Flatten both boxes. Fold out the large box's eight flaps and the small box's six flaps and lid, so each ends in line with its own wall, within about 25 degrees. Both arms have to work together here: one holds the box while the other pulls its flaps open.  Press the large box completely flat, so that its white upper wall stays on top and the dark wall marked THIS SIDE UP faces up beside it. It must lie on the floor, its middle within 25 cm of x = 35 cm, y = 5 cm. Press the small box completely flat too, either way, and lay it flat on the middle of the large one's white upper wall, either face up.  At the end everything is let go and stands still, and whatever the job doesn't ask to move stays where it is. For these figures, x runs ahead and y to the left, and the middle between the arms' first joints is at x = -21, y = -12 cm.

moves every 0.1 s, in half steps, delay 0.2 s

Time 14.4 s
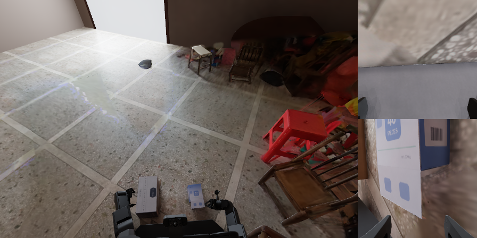C545 R549849349423562516563577506050e588782273 L402851362548585523479486597092e407781291

L511496507
L510498505
L508500504
L504500502
hold
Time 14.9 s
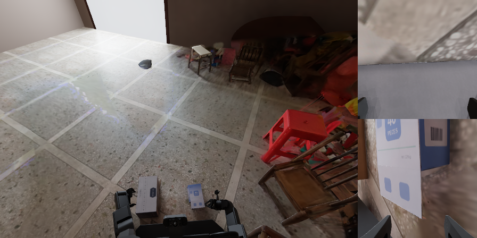C545 R549849349423562516563577506050e589782274 L403851362550584524479485597092e407781292

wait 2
Re523486509
Re546470521
R516502494498496494500e563456531
R528494508500500494500e565448540
R507490512e557448549
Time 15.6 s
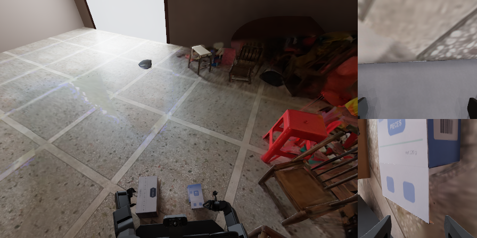C545 R547850347423562514563577505050e593779277 L403851362550584524479486597092e408781292

R497498503e551448551
R506504492e551444554
R514506491e547438559
R513506494e537448553
R507504496
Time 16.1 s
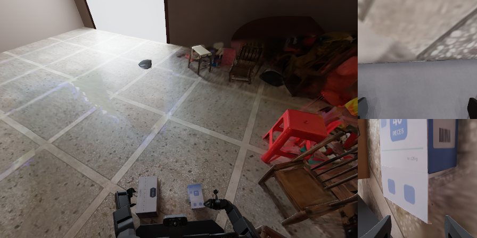C545 R547849350423562515563577507050e602771285 L403851362550584524479486597092e408781292

R508504494
R507504496
R509502498
R506500500
hold
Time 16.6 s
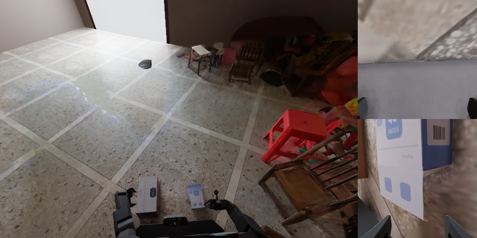C545 R548849349423563515564577506050e605766290 L403851362550583524479486597092e408781292

hold
hold
hold
hold
R485510504
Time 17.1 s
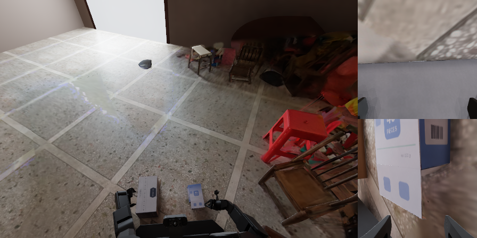C545 R548849349423563515564577506050e605766291 L403851362550583524479486597092e408781292

R471520506
R464524507
R465522498
R468518496
R476518499
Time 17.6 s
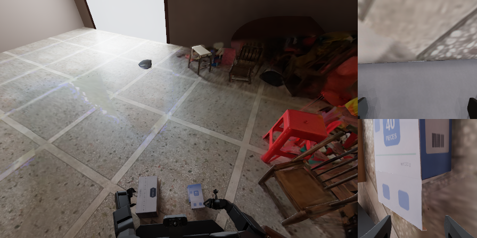C545 R545851351423562516564577506050e603767293 L403851362550583524479486597092e408781292

R472518500
R469518500
R472518498
R475518498
R475516498
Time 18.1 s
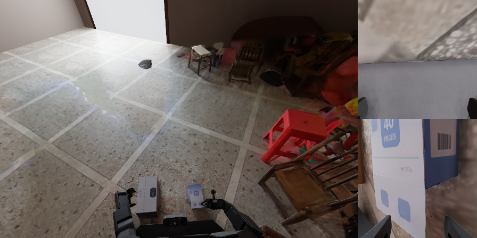C545 R542853352424563516564576506050e601769294 L403851362550583524479486597092e408781292

R476514497
R479510497
R483508496
R485508497
R485506497
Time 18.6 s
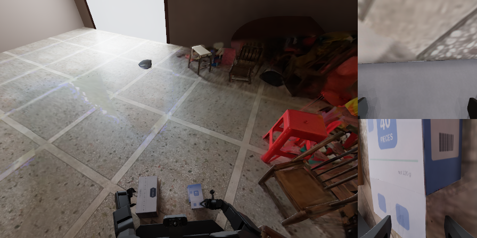C545 R541854352424563516564576506050e599770295 L403851362550583524479486597092e408781292

R485508497
R486504496
R495504497
hold
hold
R499502498500500500460
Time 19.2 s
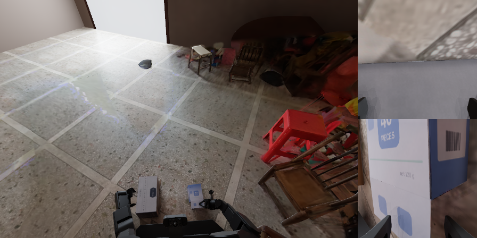C545 R539855352423562516564577506050e598771295 L403851362550583524479486597092e408781292

R499500498500500500460
R499500498500500500465
R505506496499502498478
R509510495497502497479
R509510495497502497479
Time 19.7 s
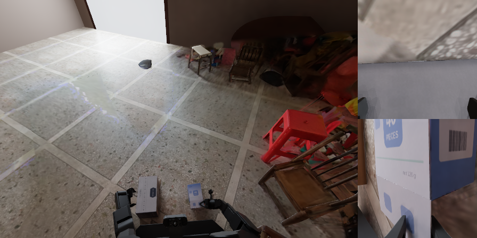C545 R537854352422561516563578508022e598771295 L403851362550583524479486597092e408781292

R509510495497502497480
R509510495
R509510495
R509510495
R509510495
R492486494
R477462491
R464446488
R475452479499500498487
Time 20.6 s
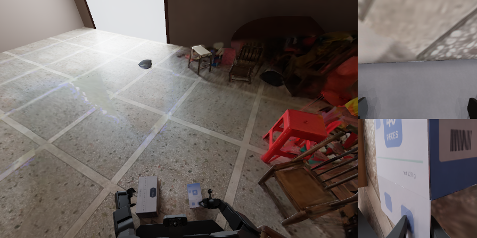C545 R532850353423561516563577507014e599770295 L403851362550583524479486597092e408781292

R497462484499500493500
R499454498503498495500
R501462507507498486500
R508476506506498476500
R503476503505496475498
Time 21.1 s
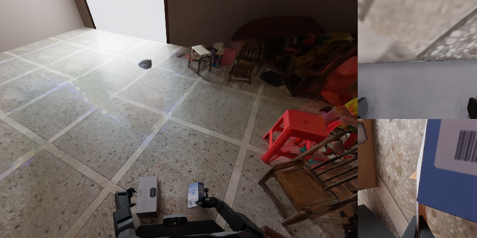C545 R529844352429569516570571505002e602768293 L403851362550583524479486597092e408781292

R498474507508494475498
R495470512509496477498
R499474508508496475498
R498480507507496471498
R494484508507496468498
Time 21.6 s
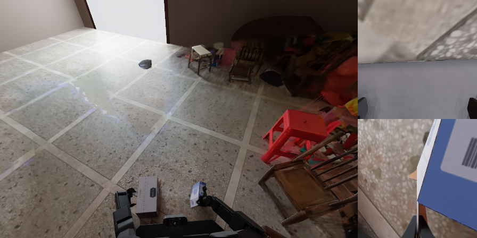C545 R530843353453586518588547506002e602767297 L403851362550583524479486597092e408781292

R485484510508494469498
R472486508507494471498
R471492503505494472498
R475498505505494475498
R483502504504496473498
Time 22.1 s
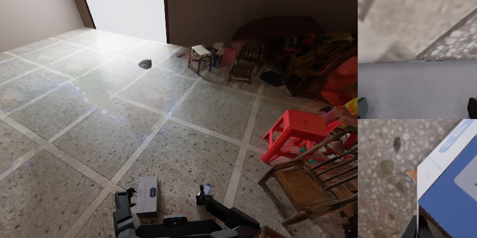C545 R532843355481596521598517509002e597767304 L403851362550583524479486597092e408781292

R487506506505498472498
R487502506503496485498
R493502501
R503498503
R505498503
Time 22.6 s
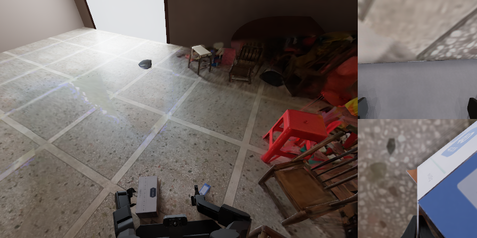C545 R529844355498597523599500511002e589769311 L403851362550583524479486597092e408781292

R504498505
R504496505
R505498503
R504498502
hold
hold
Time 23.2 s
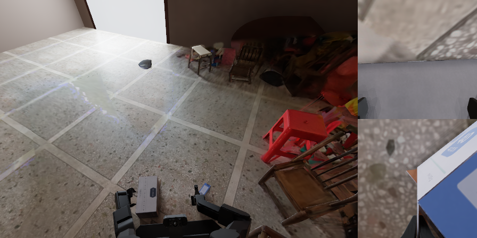C545 R529844355498597523599500511002e589768312 L403851362550583524479486597092e408782291

R493498501500486500498 L500476500511510507460
R484498503499470498498 L497452500522522513460
R492498509499466496498 L490440501528528521460
R500498513499468493498 L486438502529526522460
R503502510498468491498 L483434504531526521460
R498502507498468494498 L487432503530528520476
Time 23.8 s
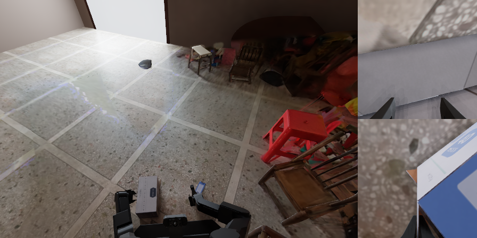C545 R523843356491598520593501538002e589765317 L404840363548582531497467594014e406784283

R499502508499468493498 L489436499528526521500
R502502509499468493498 L489436499528526521500
R501502510499468493498 L495436497527526519500e462488458
R499502511499468493498 L495436497527526519500e458484460
R496502511498468494498 L495438497527528522500
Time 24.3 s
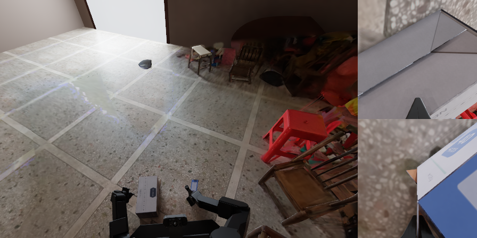C545 R519843356489598515578499563002e588760323 L403826364545580539520448583000e401783274

R493502511499468496498 L503438500527528519500
R491502511500466494498 L521442503526530515500
R484502509499466496498 L527444504524530513500
R475500508497468497498 L545452509522530513500e475484495
R474498509500470497498 L560458515517530511500e478486505
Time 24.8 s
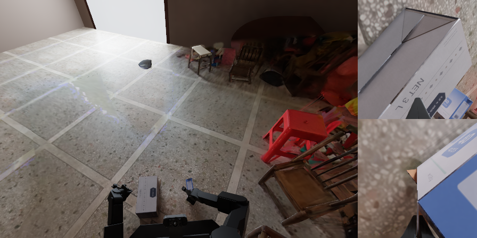C545 R518843358489599509554499584002e586755329 L404812365543577547547436561000e395780269

R482500507500480497498 L549472508512522511500
R490506503499492498498 L554482515510516505500
R493512501 L566486523507516505500
R492514499 L583486530505518503500
R490510498 L563482525506514500500e504498533
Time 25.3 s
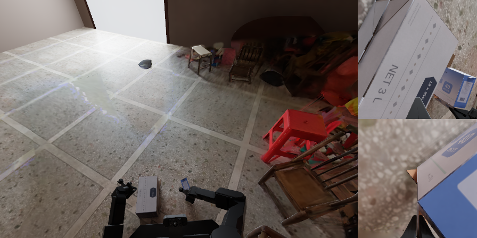C545 R516843359489599506541499591002e582753333 L415809368546577544560436548000e393779270

R492510494 L558486522506512500500e503496531
R492512494 L562490524505514503500
R491516492 L574490529505516503500
R489514491 L558490522503512500500
R489510491 L558498519503510500500
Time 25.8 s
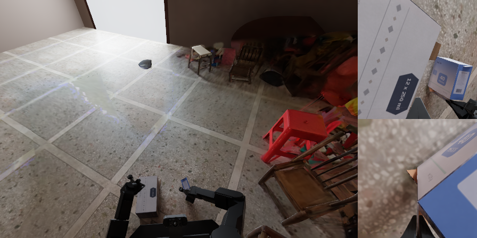C545 R516844360489599507542498591002e582753333 L431807373551576541566435538000e396779278

R492508491 L559504521500510503500
R492508491 L577502526500514500500
R491506489 L562498521503512500500
R491506489 L553506516501508502500
R492506491 L558512516498508501500
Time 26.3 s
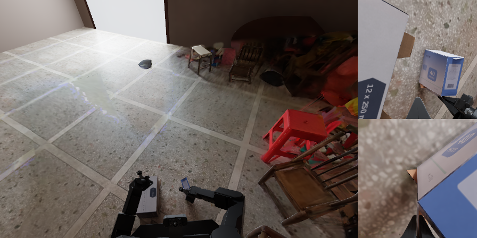C545 R515845361489599507541498591002e581753333 L446807378555575537568434531000e402780287

R495506491 L576510522498510501500e533498545
R499506493 L560504518501508502500
R500504497 L551510514498506501500
R500504497 L558518516497504500500
R500504497 L578518518497508500500
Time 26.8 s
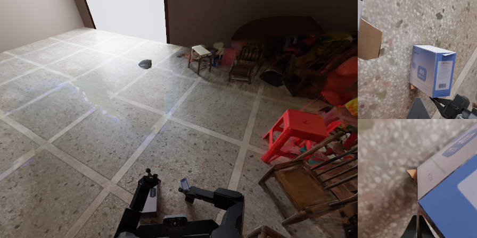C545 R514845360489599507541498591002e581754333 L458810381556576533571436529000e408781294

R500502497 L562510511498508501500
R500502497 L552516511
R500502497 L553522516498502501500
R500502497 L574526513494504500500
R500502497 L560514509
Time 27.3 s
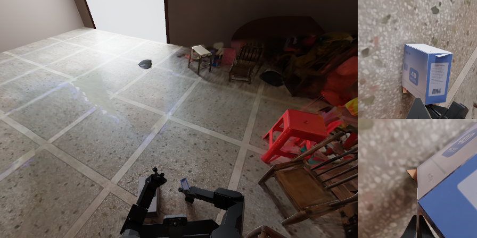C545 R514845360489599507541498591002e581754333 L472815385557577529572436528000e417781300

L553516510498504501500
L554522515498504501500
R500502497 L564526514496504501500
L559516508
L543512508498504501500
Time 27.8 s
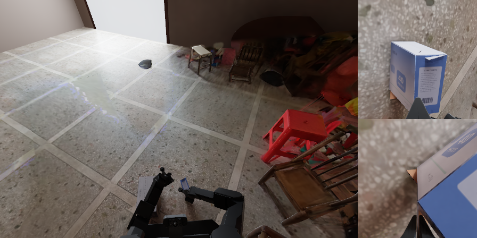C545 R514845360489599507541498591002e581754333 L487820387558577525572436528000e426781305

L533514509
L530514511498502504500
L536508506
R500502497 L531504508
L521504506
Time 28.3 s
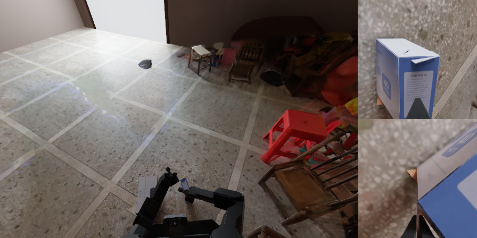C545 R514845360489599507541498591002e581754333 L496823388559578523572437528000e433780309

L515504506498502501500
L518502506
L519500507
L522500505e504488517
L517500504e499488517
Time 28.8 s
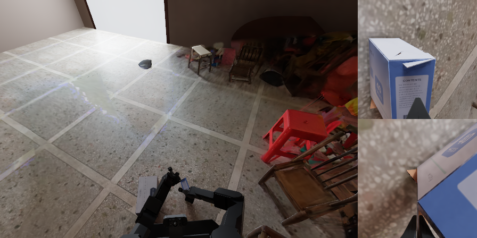C545 R514845360489599507541498591002e581754333 L499825389559578522573438529000e436779312

L504498505503504503500
L497498505
L495498504
L495498504
L495498504
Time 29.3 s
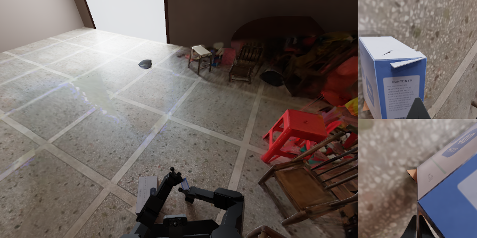C545 R514845360489599507541498591002e580754333 L502825389559578521573437527000e437778313

L495498504
L497498503
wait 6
L512514505
L522530510
L531542505
L538538499
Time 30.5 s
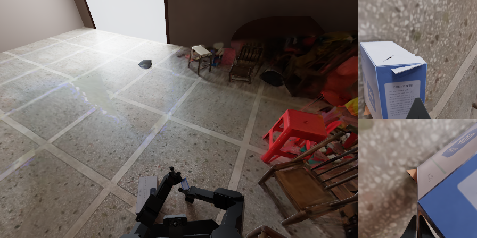C545 R514845360489599507541498591002e580754333 L502827392558578523573437526000e438777314

L529526497
L517524499
L514522501e510486518
L517520499e510486518
R500502497 L507520496
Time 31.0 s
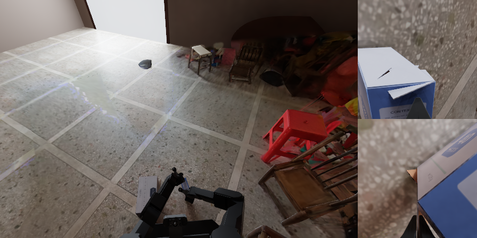C545 R514845360489599507541498591002e580754333 L507834393560577522572436528000e442775318

R500502497 L506522495
R502502496 L509518492
R502504496 L511518491
R500502497 L512520493
R502504496 L511518491
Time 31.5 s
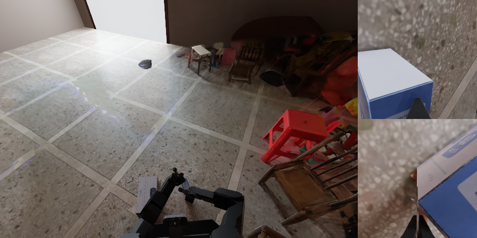C545 R514845360489599507541498591002e580754333 L507837393559578523573437526000e443772320

R502504496 L508512491e502492509
R500504494 L508510491e501494507
R502502496 L499508496500502506500
R502502496 L495508497
R502502496 L495508497
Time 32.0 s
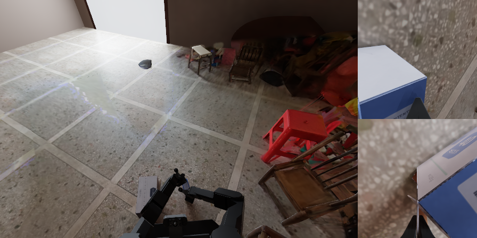C545 R514845360489599507541498591002e581754333 L510838393560577522572436527000e444771321

R500502494 L496508495
R500504494 L498508494
R502502496 L497506497
R502502496 L497504500
R502502496 L499504498
R502502496 L497506497
R500502497 L499504498
R502502496 L497504500
R500502497 L497504500
R500502497 L499504498
R502502496 L499504498
R500502497 L499504498
R499502496 L497504500
R498502494501512502498 L499504498
R495502491503526500498 L497504497
R494504487501530502498 L497504497
R493502488500530503498 L497504500
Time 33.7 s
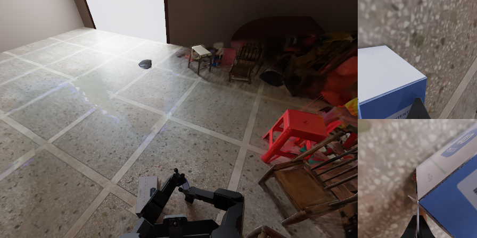C545 R514845360490599510549497587002e581756332 L510838393559578522573437527000e444771322

R493502488500530503498 L497504500
R491504489501530502498 L496504498
R491504489501530502498 L496504498
R490504488500530503498 L496504498
R488504489500530503498 L496504498
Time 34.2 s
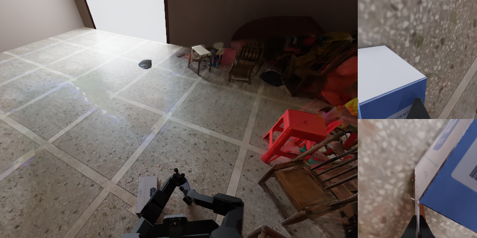C545 R513845358493599514571495570002e580762327 L510838393559577522573437527000e444771322

R489504491501530502498 L496504498
R488504492501530502498 L496504498
R488504492501530504498 L496504498
R488504492503528503498 L496504498
R488504492501528502498 L496504498
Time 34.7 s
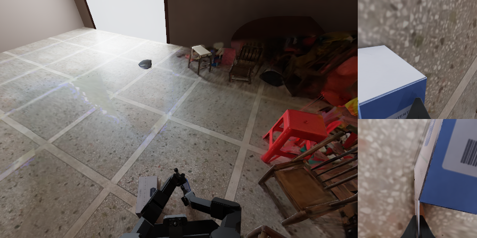C545 R511845356496599517588495547002e577768322 L510837393559577522573437527000e444771322

R488506492501530502498 L494504500
R488506492501530502498 L494504500
R492506494501516502498 L494504500
R495506494 L494506500
R499506496 L494506500
